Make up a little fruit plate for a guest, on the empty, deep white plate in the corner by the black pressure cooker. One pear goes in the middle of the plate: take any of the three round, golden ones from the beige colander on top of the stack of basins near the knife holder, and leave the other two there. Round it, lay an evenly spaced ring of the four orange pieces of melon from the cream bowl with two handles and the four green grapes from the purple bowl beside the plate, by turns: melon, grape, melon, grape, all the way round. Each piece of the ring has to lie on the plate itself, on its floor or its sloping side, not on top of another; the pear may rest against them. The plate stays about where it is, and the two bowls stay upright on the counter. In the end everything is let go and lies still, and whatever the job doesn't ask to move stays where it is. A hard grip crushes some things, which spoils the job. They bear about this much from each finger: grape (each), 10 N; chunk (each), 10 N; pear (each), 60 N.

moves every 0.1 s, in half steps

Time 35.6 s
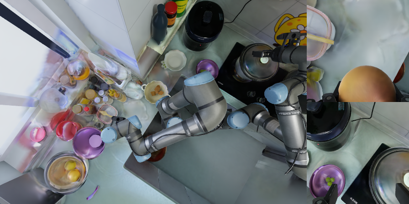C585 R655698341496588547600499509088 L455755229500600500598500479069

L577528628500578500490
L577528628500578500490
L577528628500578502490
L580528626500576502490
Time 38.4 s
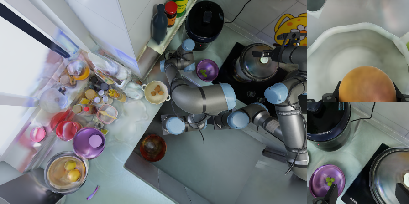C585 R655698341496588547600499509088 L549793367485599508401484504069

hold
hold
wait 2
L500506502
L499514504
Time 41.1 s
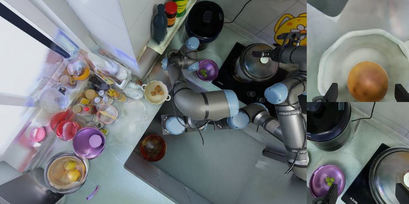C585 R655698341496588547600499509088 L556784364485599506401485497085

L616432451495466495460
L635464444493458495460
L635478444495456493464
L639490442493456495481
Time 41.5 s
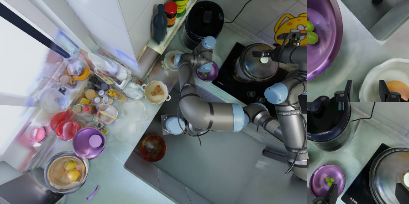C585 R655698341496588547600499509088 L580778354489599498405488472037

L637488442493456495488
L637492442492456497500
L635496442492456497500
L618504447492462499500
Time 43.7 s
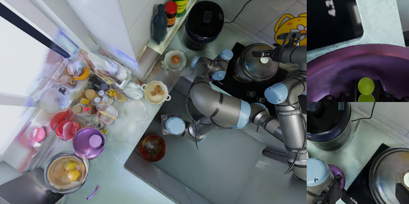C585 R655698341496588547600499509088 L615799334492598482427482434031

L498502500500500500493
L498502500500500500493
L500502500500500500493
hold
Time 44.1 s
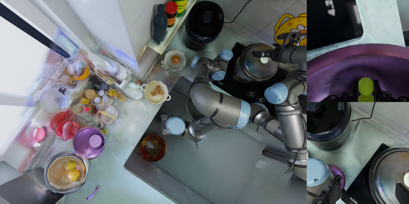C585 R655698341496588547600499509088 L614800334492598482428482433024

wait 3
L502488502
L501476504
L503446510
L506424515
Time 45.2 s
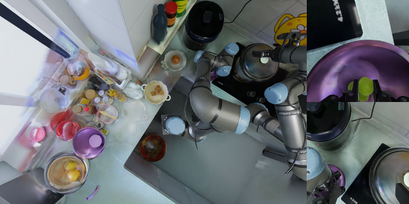C585 R655698341496588547600499509088 L616785337492598482427482434024

hold
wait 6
L497478506
L495456509502502498500
L455438522505522495500
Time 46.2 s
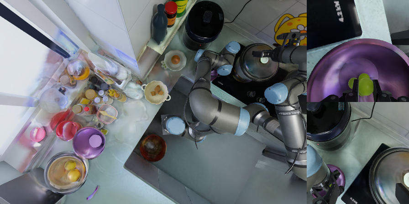C585 R655698341496588547600499509088 L615780338493598483426483435024

L415440529505540493500
L368468533505560491500
L353496528507564491500
L339518526509570491500
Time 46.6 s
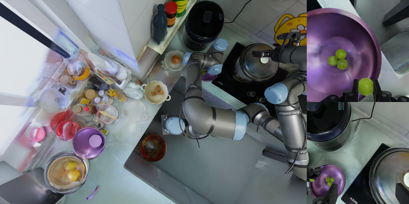C585 R655698341496588547600499509088 L592775343493599490407490465024

L341520527509568493500
L341524527509570495500
L343524527509570495500
L349538530510570497500
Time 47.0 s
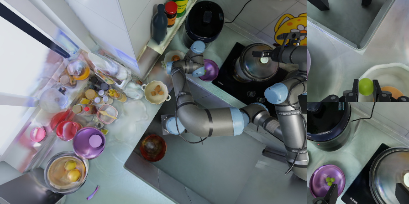C585 R655698341496588547600499509088 L563780348494600499401494508024

L354550533510570497500
L396574534508560499500
L433588533506548499500
L477576523504528501500
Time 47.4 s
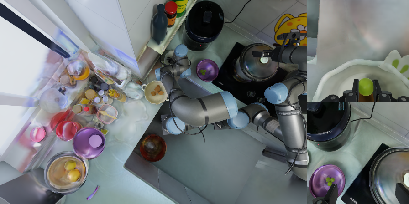C585 R655698341496588547600499509088 L545792354496600506410493542024

L492554515502516500500
L503526506
L502514502
hold
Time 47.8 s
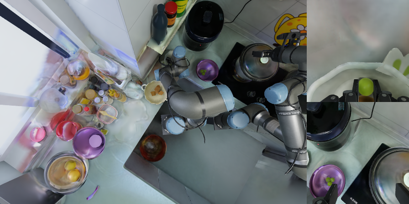C585 R655698341496588547600499509088 L545797356496600507412493546024

hold
L500502500500500500510
L500502500500500500510
L500502500500500500510
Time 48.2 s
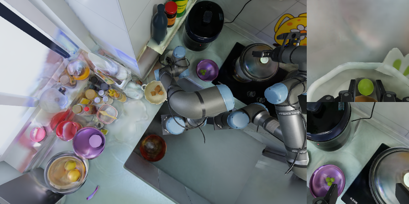C585 R655698341496588547600499509088 L545797356496600507412493546034

hold
hold
hold
hold
L502480498
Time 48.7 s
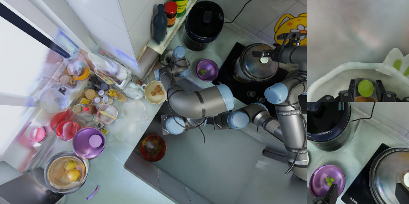C585 R655698341496588547600499509088 L545797356496600507412493546034

L505462497
L528424490500494500500
L551402483500488500500
L590406474500478500500
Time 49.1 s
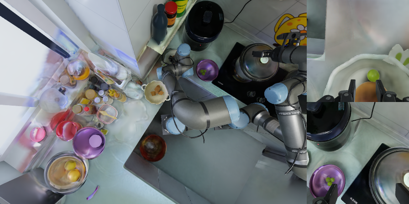C585 R655698341496588547600499509088 L551784353496600506410494542034

L613432469498472500500
L634464466498466500500
L636478466498464502500
L640488465498464502500
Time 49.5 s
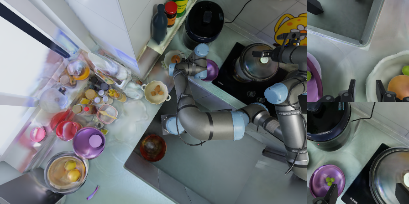C585 R655698341496588547600499509088 L575777347495600503403494522034

L640488465498464502500
L638492464500464500500
L638496464500464502500
L619504470500470502500
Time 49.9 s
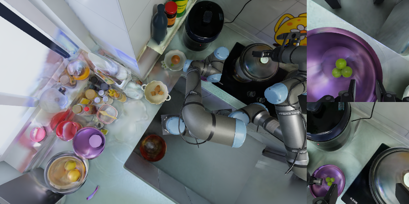C585 R655698341496588547600499509088 L601776340493600501400493500034

L603512474498474502500
L559520484498484500500
L533522492500490500500
L508514499
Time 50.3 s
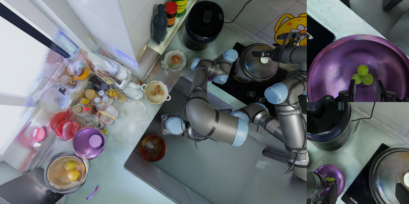C585 R655698341496588547600499509088 L611780337493600500401493490034

L504506499
hold
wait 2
L498516500
L498534500
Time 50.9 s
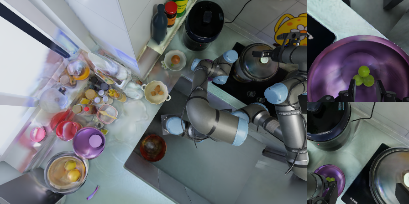C585 R655698341496588547600499509088 L612782337493600500401493490034

L496566501500500498500
L496582501
L494582499
L496568499
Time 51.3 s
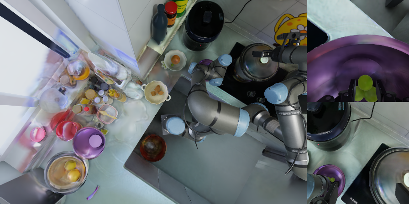C585 R655698341496588547600499509088 L611795337494600501401494490034

L496544499
L498528500
L500512500
L500508502
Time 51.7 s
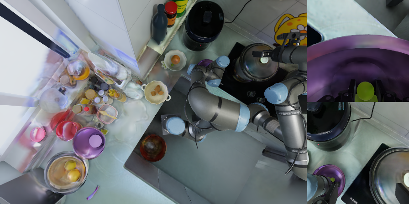C585 R655698341496588547600499509088 L610800337494600501401494490034

L500504502498500500491
L500502502500500500491
L500500500500500500491
hold
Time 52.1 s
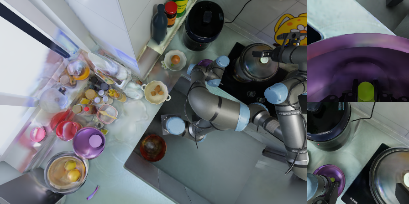C585 R655698341496588547600499509088 L610800337494600500401494490025

hold
hold
L502488500
L502476500
L504446503
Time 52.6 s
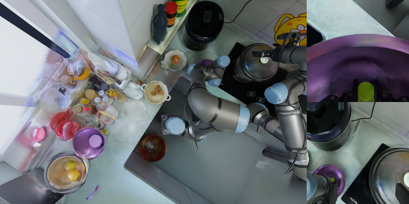C585 R655698341496588547600499509088 L610798337493600500401493490025

L506426501
L506426501
L504444501
L502472502
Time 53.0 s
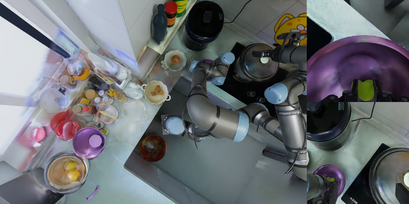C585 R655698341496588547600499509088 L611786337493600500401494490025

L502488502
hold
hold
L493482505500496498500
L485466508500494498500
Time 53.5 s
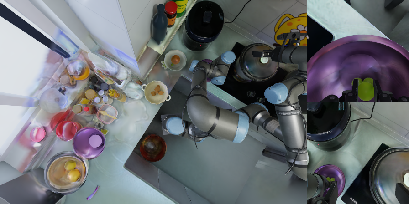C585 R655698341496588547600499509088 L611784337494600500401494489025

L442454526499474492500
L407454542497460490500
L373462555494444485500
L371470555494444485500
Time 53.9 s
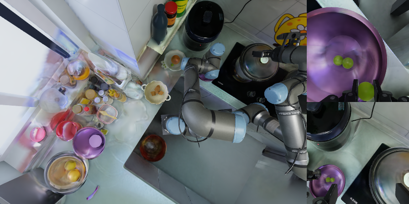C585 R655698341496588547600499509088 L594776345501600497407500464025

L365484558492440485500
L365492558492440487500
L380534552488440486500
L395570544488442486500
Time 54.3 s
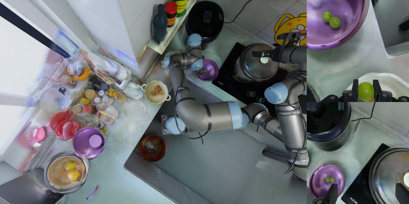C585 R655698341496588547600499509088 L570778355512599494428504431025

L436598528489456490500
L462598513493470495500
L490576503494484497500
L494552501496490497500
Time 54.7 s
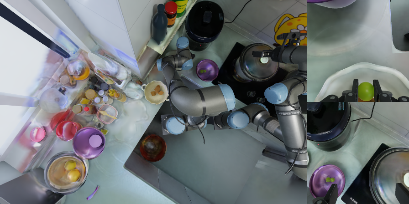C585 R655698341496588547600499509088 L563793358517598492442503419025

L500524500
L500512498
hold
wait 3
L500500500500500500509
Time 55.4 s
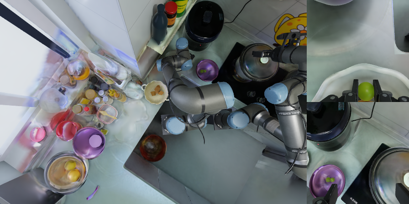C585 R655698341496588547600499509088 L563796358517598492443503418025

L500500500500500500509
L500500500500500500509
hold
hold
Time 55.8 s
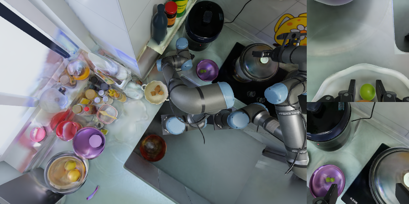C585 R655698341496588547600499509088 L563796358517598492443503418034

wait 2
L498482502
L496464501
L514428498502490502500
L534406490505484505500
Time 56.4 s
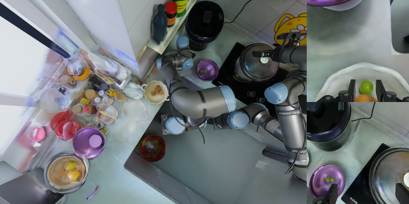C585 R655698341496588547600499509088 L565788357517598492446503416034

L578414476507470507500
L606438466509464507500
L629468455509458507500
L631478455511458508500
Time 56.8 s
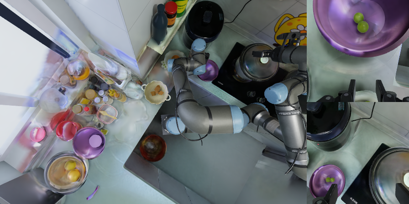C585 R655698341496588547600499509088 L584777351513599501466506406034

L632490453511458506500
L629492455512458504500
L610502463510464503500
L593508470510470503500
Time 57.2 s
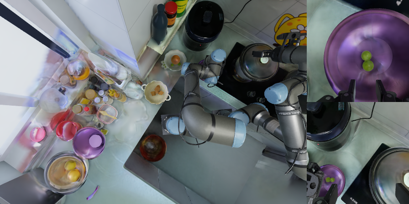C585 R655698341496588547600499509088 L606777343509599511490512401034

L557520484506482501500
L533522492504490501500
L510516499
L506506499
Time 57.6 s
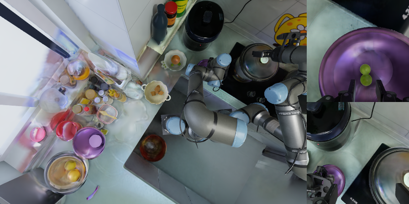C585 R655698341496588547600499509088 L612780342508599514497514401034

hold
hold
L502516502
L503534505498500502500
L505564507497498504500
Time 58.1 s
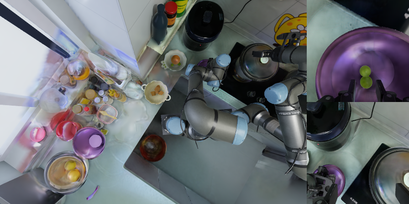C585 R655698341496588547600499509088 L613784342507599513497513401034

L505580509
L505578509
L505566507
L503542505
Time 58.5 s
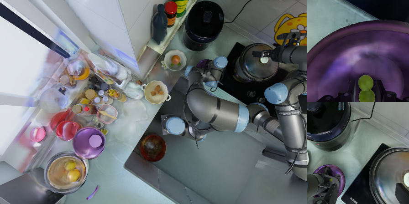C585 R655698341496588547600499509088 L614797344506599513498513401034

L502526502
L500510502
L500506500
L500502500498500502489
